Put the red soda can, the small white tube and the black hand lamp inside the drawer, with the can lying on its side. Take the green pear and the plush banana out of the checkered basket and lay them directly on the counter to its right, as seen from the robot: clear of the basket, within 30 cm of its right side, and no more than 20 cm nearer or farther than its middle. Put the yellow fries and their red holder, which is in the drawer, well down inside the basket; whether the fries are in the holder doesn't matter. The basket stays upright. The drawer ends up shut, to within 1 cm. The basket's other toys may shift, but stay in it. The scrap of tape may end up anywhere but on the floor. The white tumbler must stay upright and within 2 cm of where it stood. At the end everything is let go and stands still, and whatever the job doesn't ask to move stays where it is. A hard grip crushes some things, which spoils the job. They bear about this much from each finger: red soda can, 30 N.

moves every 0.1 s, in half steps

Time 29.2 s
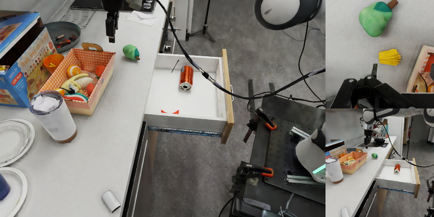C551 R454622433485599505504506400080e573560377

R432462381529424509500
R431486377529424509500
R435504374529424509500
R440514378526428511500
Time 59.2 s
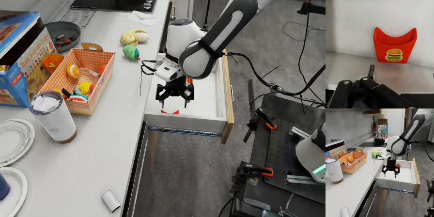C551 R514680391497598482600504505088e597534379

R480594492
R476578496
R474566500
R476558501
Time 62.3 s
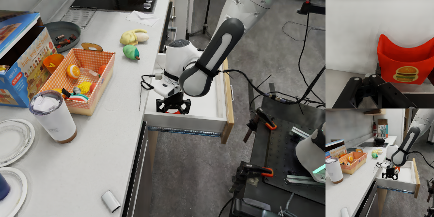C551 R512695389496598483600505504070e590543384

R501414529498502499490
R515368543496504498490
R515326536492516499490
R511300522489528500490
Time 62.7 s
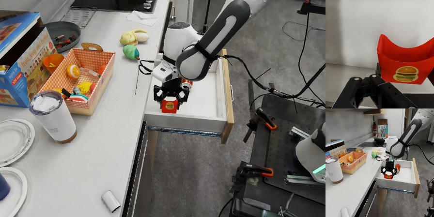C551 R509679396493598482600507497070e597537382

R493294497487538499490
R479298478487544499490
R452314470486550498490
R428326471483554500490
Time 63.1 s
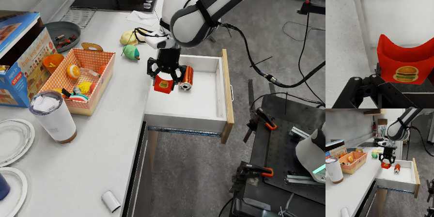C551 R502650396485597480596509473070e605526372

R399348478482558501490
R378366482480558501490
R355392486478556502490
R337412487478554502490
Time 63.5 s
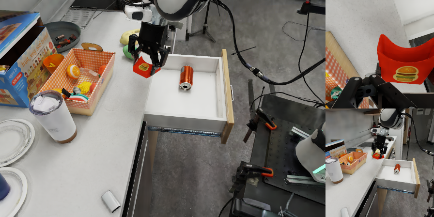C551 R483629394476595480583510446070e603525368

R324434493476554501490
R317452499476552501490
R320470507478548500490
R327478511481546499490
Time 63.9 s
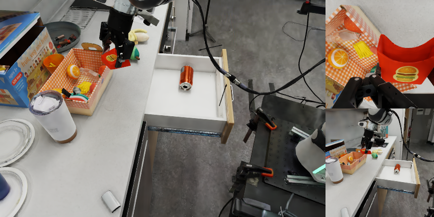C551 R457619392467592479566507425070e591534371

R344494512484542498490
R357504513486538498490
R374534511487534499490
R388560510489532500490
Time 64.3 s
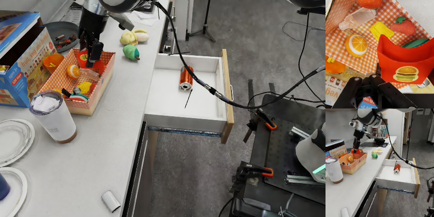C551 R437620392462590481550503413070e577548371

R411588507492524499490
R429604505494516498490
R446598506496510498490
R458586509497506501490
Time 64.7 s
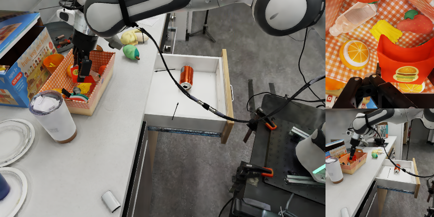C551 R428635390462590481543499410070e568562370

R469562513
R477544514
R483522515
R488508514
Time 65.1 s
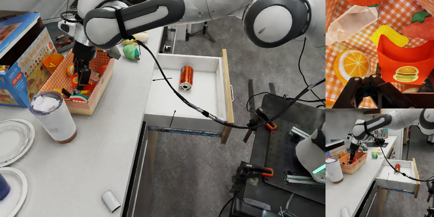C551 R426643390461590480542498409070e565569370

R490502513502502501514
R493500512502502501511
R495502511502502501511
R496502509502502501505
